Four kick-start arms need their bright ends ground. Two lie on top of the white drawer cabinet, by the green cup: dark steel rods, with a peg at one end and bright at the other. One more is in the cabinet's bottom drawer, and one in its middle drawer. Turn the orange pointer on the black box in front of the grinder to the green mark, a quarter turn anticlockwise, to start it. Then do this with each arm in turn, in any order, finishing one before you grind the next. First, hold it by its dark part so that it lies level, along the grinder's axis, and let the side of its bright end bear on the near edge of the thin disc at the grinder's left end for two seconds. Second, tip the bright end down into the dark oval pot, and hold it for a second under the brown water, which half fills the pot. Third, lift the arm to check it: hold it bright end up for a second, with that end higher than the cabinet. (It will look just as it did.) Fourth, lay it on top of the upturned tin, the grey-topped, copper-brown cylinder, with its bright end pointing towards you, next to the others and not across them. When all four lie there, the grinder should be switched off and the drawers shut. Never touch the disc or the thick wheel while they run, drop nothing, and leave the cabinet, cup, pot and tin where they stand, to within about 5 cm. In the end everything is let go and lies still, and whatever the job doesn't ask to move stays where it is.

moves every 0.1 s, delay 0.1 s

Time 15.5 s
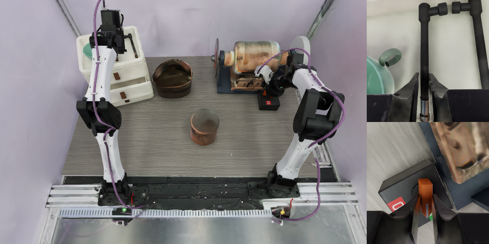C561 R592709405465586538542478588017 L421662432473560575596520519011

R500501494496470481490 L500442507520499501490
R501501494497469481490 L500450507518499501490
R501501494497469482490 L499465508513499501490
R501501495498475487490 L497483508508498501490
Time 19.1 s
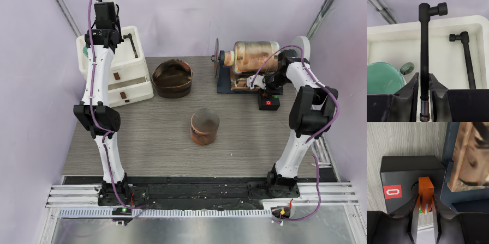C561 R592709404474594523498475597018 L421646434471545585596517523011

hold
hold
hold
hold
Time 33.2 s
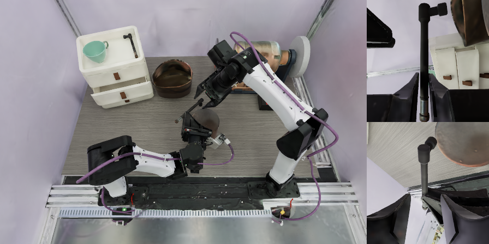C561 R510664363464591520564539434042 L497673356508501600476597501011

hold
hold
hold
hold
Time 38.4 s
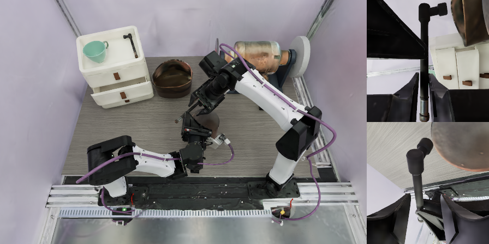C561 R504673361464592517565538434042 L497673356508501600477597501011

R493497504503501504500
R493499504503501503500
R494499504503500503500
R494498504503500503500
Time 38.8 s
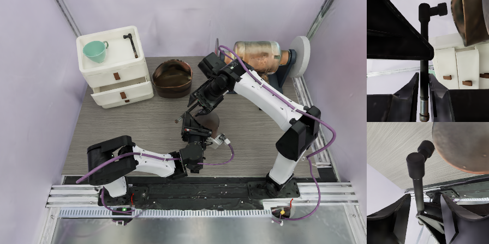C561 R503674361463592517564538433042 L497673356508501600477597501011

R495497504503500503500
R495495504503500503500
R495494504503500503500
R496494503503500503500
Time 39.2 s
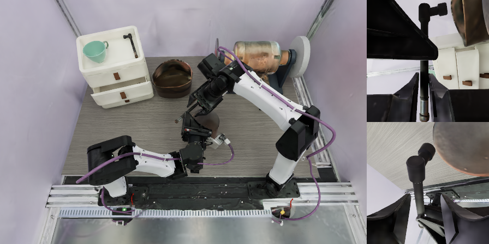C561 R503675361463591517564538433042 L497673356508501600477597501011

R496494503503500503500
R497494502502500502500
R498494501
R499494501
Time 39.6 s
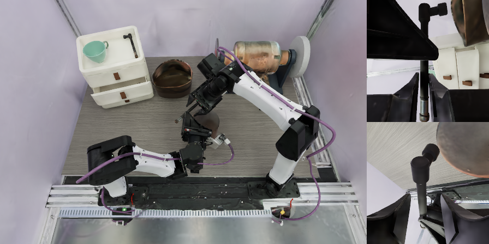C561 R502675362462591518564539434042 L497673356508501600477597501011

R499495501
R499495501
R499495501
R499495501
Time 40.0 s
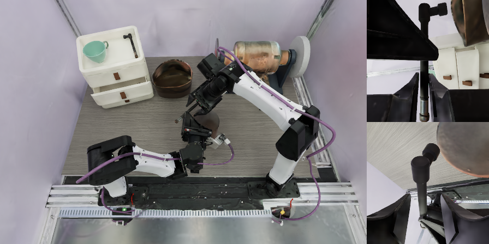C561 R502675362462591518564539434042 L497673356508501600477597501011

R499495501
R499495500
R499495500
R500497500
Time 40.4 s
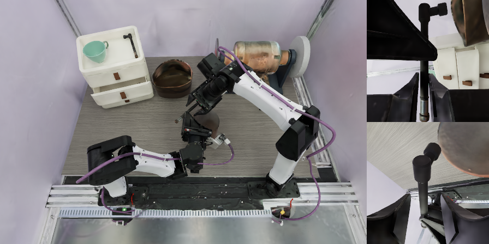C561 R502675362462591518563540434042 L497673356508501600477597501011

R500498500
hold
hold
hold
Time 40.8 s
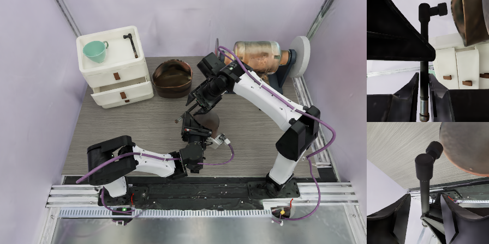C561 R502674362462590519563541434042 L497673356508501600477597501011

hold
R501499499500500500460
R501499499500500500460
R501499500500500500472
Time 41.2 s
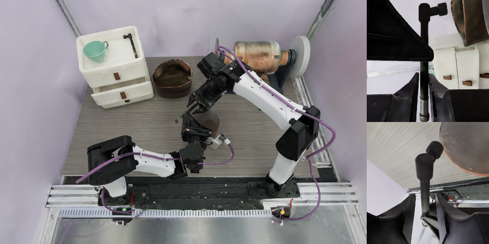C561 R502674362461590519563541434011 L497673356508501600477597501011

R501500499500500500490
R501500499500500500490
R501500499500500500490
hold
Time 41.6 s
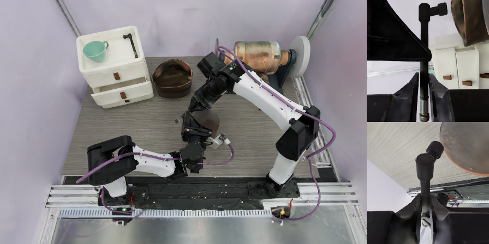C561 R502674362461590519563541434011 L497673356508501600477597501011

hold
hold
hold
hold
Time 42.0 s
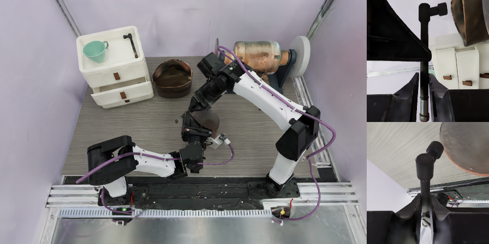C561 R502674362461590519563541434011 L497673356508501600477597501011

hold
hold
hold
hold
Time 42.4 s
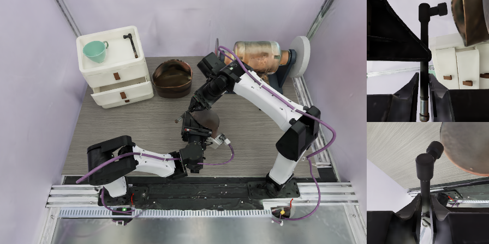C561 R502674362461590519563541434011 L497673356508501600477597501011

hold
hold
hold
hold
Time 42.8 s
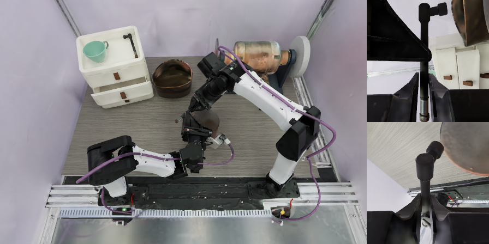C561 R502674362461590519563541434011 L497672356508501600477597501011

hold
hold
hold
hold
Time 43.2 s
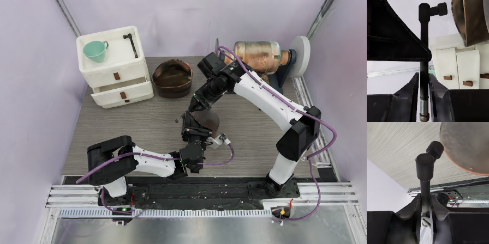C561 R502674362461590519563541434011 L497672356508501600477597501011

hold
hold
hold
hold
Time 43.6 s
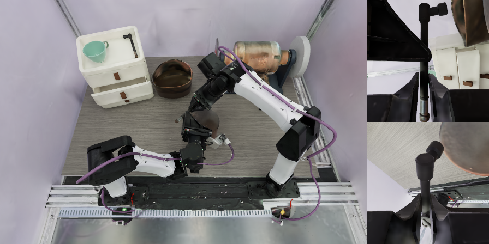C561 R502674362461590519563541434011 L497672356508501600477597501011

hold
hold
hold
hold
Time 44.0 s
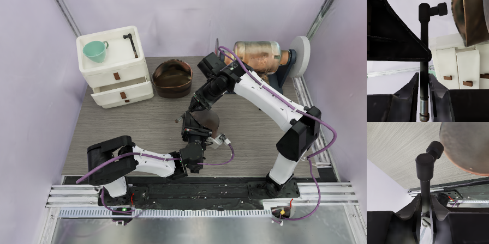C561 R502674362461590519563541434011 L497672356508501600477597501011

hold
hold
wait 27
L500501500500500501521
L500501500500500501522
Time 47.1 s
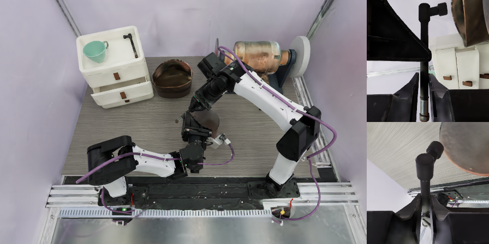C561 R502674362462590519563541434011 L497673356508501600477597501011

L500501500500500501520
R497496503 L500502500
R494493506503500503490 L501504500499500503500
R494493506503500504490 L501504500499500503500
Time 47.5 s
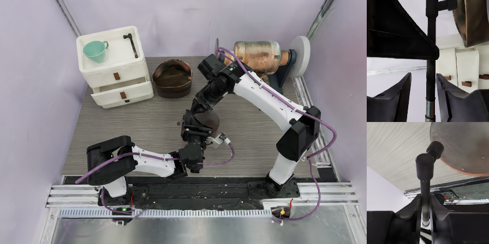C561 R504676361464592517564537433011 L497672356508500600479598502032

R494493506503500503490 L501504500499500503500
R494493505503500503490 L501504500499500503500
R495494505503500503490 L500503501
R492494510503499502490 L503503487
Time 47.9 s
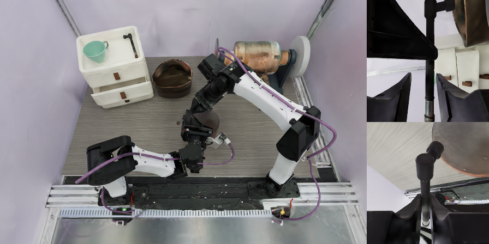C561 R503675361463591518564539434011 L497672356508501600478597501032

R489494516504498500490 L507501473500499500500
R491491524507495498490 L509501465500499498500
R497489529510492496490 L509500464500499496500
R508484532514489493490 L502500481500497493514
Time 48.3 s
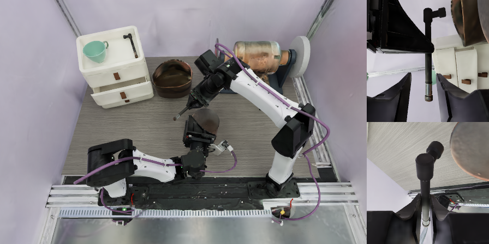C561 R498673368461589522566544439011 L500672347511501599479598502032

R517480534517487491490 L496501495499496492514
R520485527513491492490 L495502502499496494510
R523485528514490491490 L496503505499497493500
R524486529515489490490 L496501507499498492500
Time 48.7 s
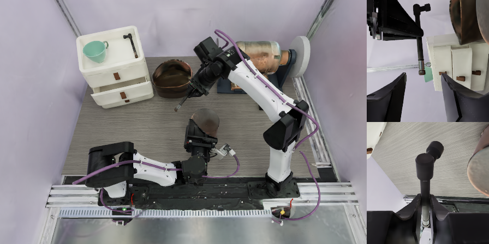C561 R501667377462587532574549454011 L500672345509501600485599501045

R518489524512491491490 L496501507500498493500
R518489527514490491490 L494499512499498491500
R520490527515489489490 L491498517499498489500
R518493526517486486490 L488498522499498486500
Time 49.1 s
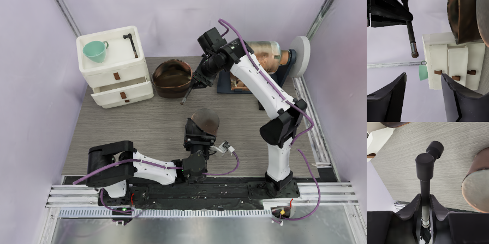C561 R503663384463584539581550469011 L497673348505501600491600499045

R517497525517485485490 L490498524499500484500
R516504519516484483490 L488499529498500481500
R513507516515484482490 L484501534497500478500
R511505513512488485490 L487501528498501482500
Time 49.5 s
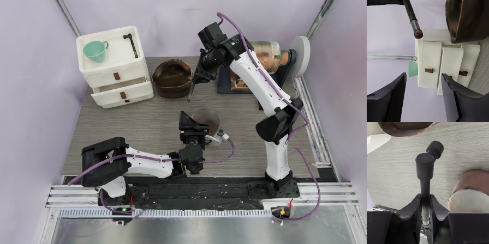C561 R506663389466583544590542489011 L491672356500502600508600498045

R509505514513488485490 L485502527498501480500
R508504516514487485490 L485504527497501479500
R506501514512490488490 L489505522497502483500
R504502514513488486490 L482505524497500481500
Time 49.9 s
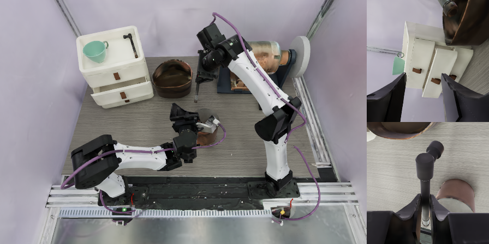C561 R509665391471583548595531504011 L484672365497504600527596497045

R503505514513487484490 L481506524497500479500
R503506516514485482490 L475508526496499476500
R503505517515483481490 L469509527496497473500
R505503518516483480490 L470510524496497472500
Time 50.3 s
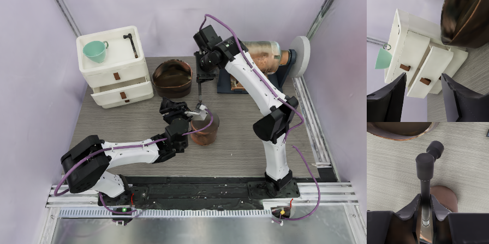C561 R509668393475583550596517520011 L475672373493506600547588498045

R506502519516483479490 L472512521495498472500
R506502519516483478490 L473515517495497473500
R507504519515484477490 L472515515495497473500
R507505519515484476490 L473514512495496473500
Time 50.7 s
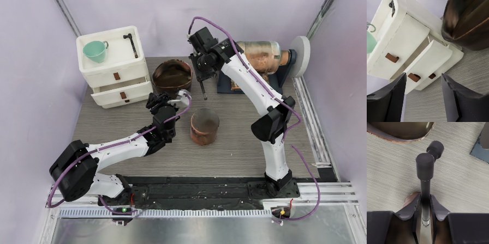C561 R510668396478580555592498539011 L464674379488512599569572500045

R507504519515484476490 L472514510496496473500
R508503519514484475490 L473515507496495472500
R508504518514485475490 L474514505496495472500
R508503518513485474490 L475515503496495472500
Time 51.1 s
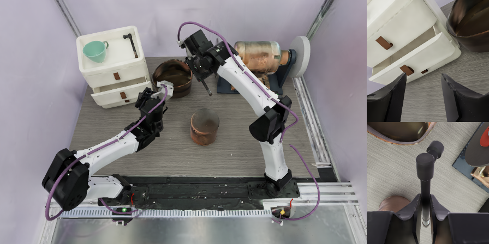C561 R510669399482578560581477554011 L453676381483517597585552506045

R508502518513486474490 L476516501496494473500
R508500518513486473490 L477515499496494473500
R508499518513486473490 L478515498497493473500
R508498517513486473490 L479513498498494473500
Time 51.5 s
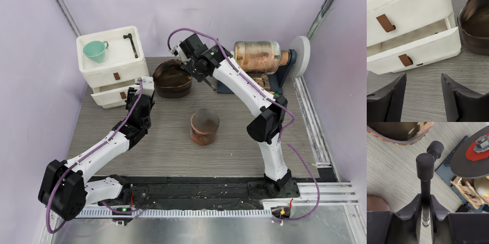C561 R510670402487576564565457563011 L443678381479524595595529514045

R508497517513487472490 L480511498499494474500
R507497517513487472490 L480516502501496478500
R505496518513488473490 L479522507501497481500
R505501518512490476490 L480535509499498487500
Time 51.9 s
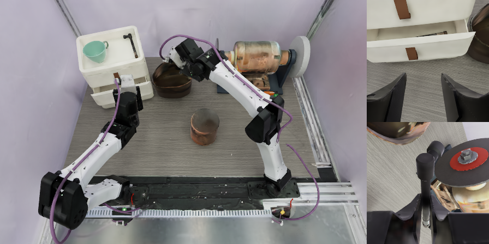C561 R510669405491572568543441568011 L435679382476527593597507523045

R505505518511493478490 L481542511498500492500
R506509517511495480490 L484545513498501496500
R506506515510497484490 L489536512499502497500
R506514516510497484490 L496520510501502498500
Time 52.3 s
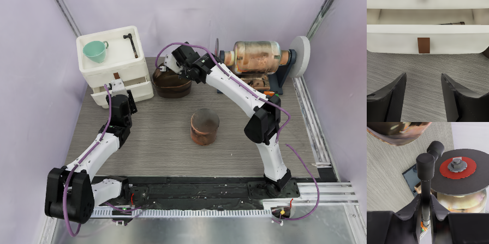C561 R509674408494570571526432569011 L427692383474535590596502527045

R506517517511497484490 L502505508504503499500
R506518517511498485490 L503500506504503499500
R507515514510499487490 L502503504503502500500
R507507513510500489490 L502506503
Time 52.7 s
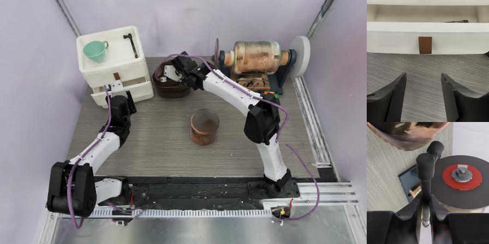C561 R509683410497570572513429569011 L427692384476533591597500526045

R507505512509501491490 L501506502
R508505509508502491490 L501506501
R509505508507502491490 L500504501
R510506507507503491490
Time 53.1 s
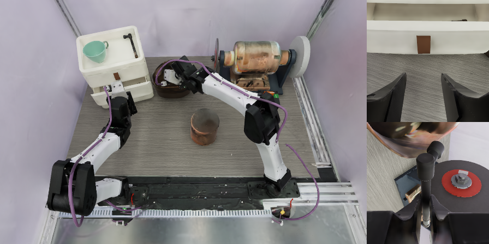C561 R509686412497567574508427567011 L427694385476532592597500525045

R510507506506503492490
R510507506506503492490
R510507506505503492490
R510504506505504492490 L499502499
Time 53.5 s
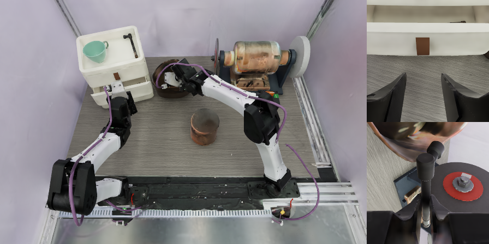C561 R509689412498567574505426567011 L427693385477531592597500525045

R510502505505504493490
R511499504506505494490
R511497504506505494490
R511496504506505494490
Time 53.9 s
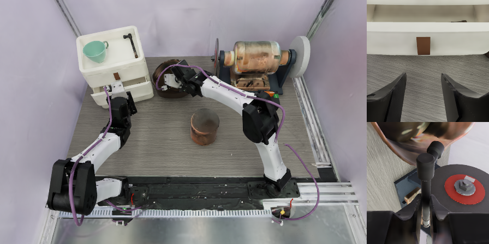C561 R509691413498567574503426567011 L427693385476531592597500525045

R511495503505505495490
R510496503505505495490
R509497502504504496490
R506497501503503497490
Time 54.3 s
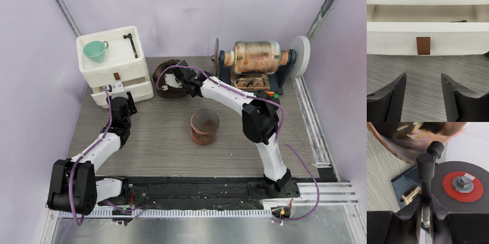C561 R510690413502565576503424564011 L427693385476531592597500525045

R504498500502502498490
R501498500
hold
hold
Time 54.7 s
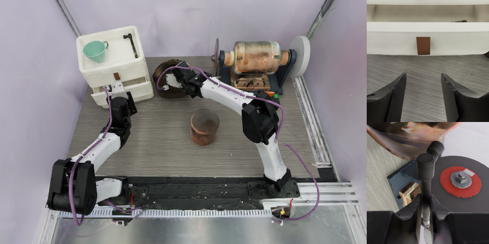C561 R512689414505563578503422563011 L427693385476531592597500525045

hold
hold
hold
hold
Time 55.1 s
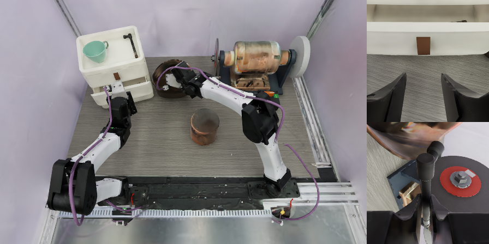C561 R511689414505563578502422563011 L427693385476531592597500525045

hold
hold
hold
hold
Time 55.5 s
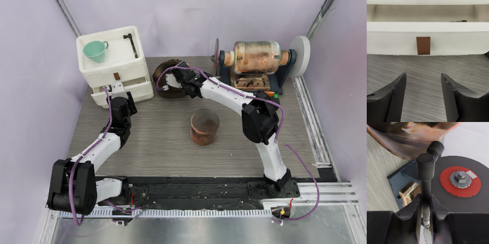C561 R511689414505563578502422563011 L427693385476531592597500525045

hold
hold
hold
hold
